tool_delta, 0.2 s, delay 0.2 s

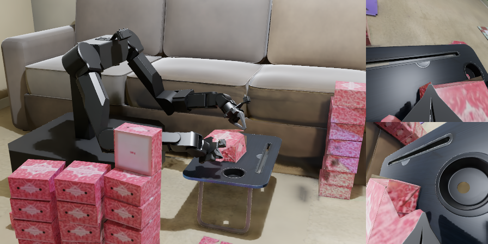R 153 726 1567, 72 56 41, -8 65 -76, 0. L 275 671 1766, 50 56 -67, -57 -36 -73, 0. Camera 1029, 0 34 94, 100 0 0

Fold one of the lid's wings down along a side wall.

R500500500500500500500 L499475479488494472500
